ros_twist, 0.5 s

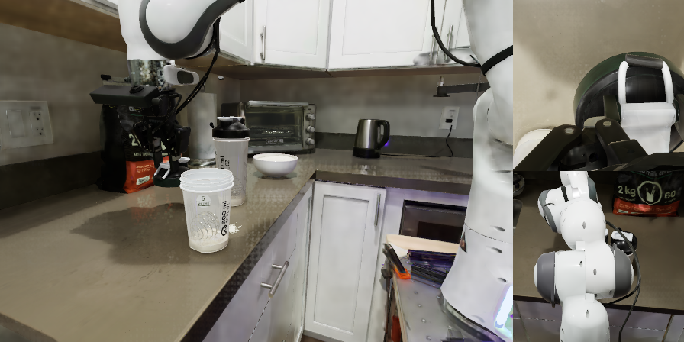R 638 50 119, 4 -16 -99, 100 -6 5, 42. Camera 238 526 245, 35 -91 -23, -93 -36 1

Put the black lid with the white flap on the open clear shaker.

twist: {linear: {x: -0.123, y: 0.091, z: 0.116}, angular: {x: 0.00, y: 0.00, z: 0.00}}
gripper: {position: 0.002}
